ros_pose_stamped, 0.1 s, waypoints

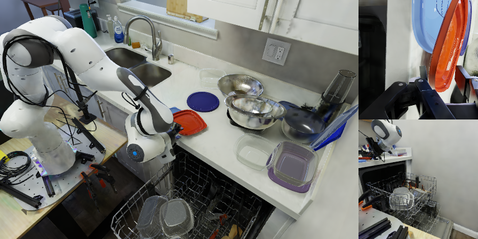R 434 389 37, -7 87 -49, -4 49 87, 40. Camera 838 -208 776, -42 61 -67, 83 56 0
pose: {position: {x: 0.4344, y: 0.3893, z: 0.0374}, orientation: {x: 0.032, y: -0.863, z: -0.504, w: 0.020}}
gripper: {position: 0.0400}

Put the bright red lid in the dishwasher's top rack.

pose: {position: {x: 0.4382, y: 0.4016, z: 0.0314}, orientation: {x: 0.041, y: -0.865, z: -0.500, w: 0.024}}
gripper: {position: 0.0398}
